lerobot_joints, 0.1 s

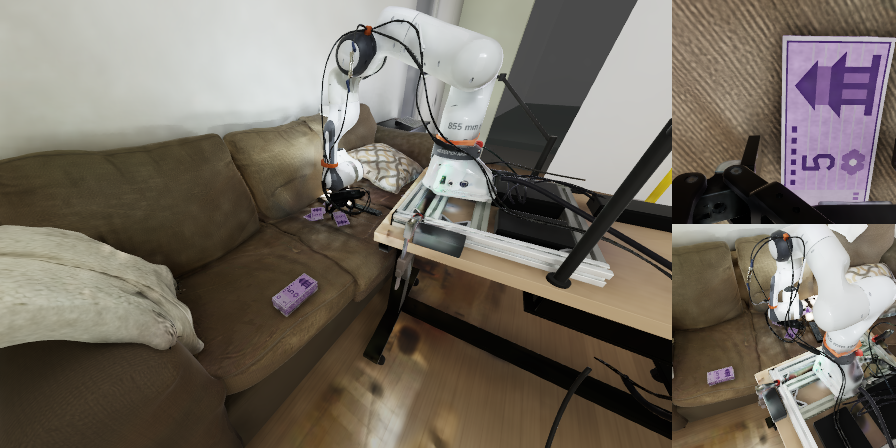R joints 3 70 -2 -117 22 184 25, 430 -41 157, -6 -6 -100, 71 70 -8, 88. Camera -76 812 779, 44 -70 -56, -85 -53 0
{"j1.pos": 2.9, "j2.pos": 69.9, "j3.pos": -1.8, "j4.pos": -116.7, "j5.pos": 22.2, "j6.pos": 184.1, "j7.pos": 25.4, "grip.pos": 100}

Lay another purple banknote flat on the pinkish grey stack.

{"j1.pos": 2.9, "j2.pos": 70.1, "j3.pos": -1.8, "j4.pos": -116.6, "j5.pos": 22.2, "j6.pos": 184.3, "j7.pos": 24.9, "grip.pos": 81}
